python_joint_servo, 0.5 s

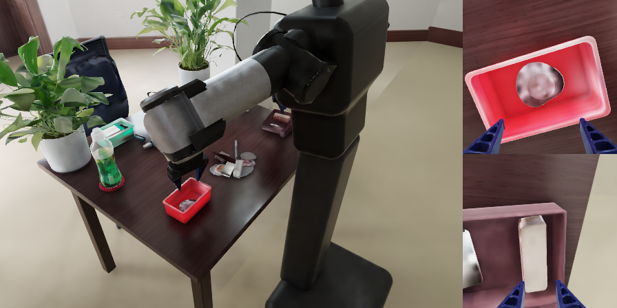R joints -60 -73 87 -105 -65 62 -40, 279 -360 63, 2 -18 -98, 13 -98 18, 28. L joints -28 82 -52 -128 54 62 43, 261 291 111, 17 -4 -98, -25 -97 0, 67. Camera -315 841 843, 47 -63 -62, -81 -59 0
right.servo_j([-1.042, -1.277, 1.518, -1.837, -1.126, 1.081, -0.700])
right.gripper.move(0.028)
left.servo_j([-0.485, 1.436, -0.910, -2.234, 0.944, 1.089, 0.753])
left.gripper.move(0.067)

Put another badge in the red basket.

right.servo_j([-1.101, -1.365, 1.486, -1.948, -1.188, 1.145, -0.703])
right.gripper.move(0.027)
left.gripper.move(0.066)
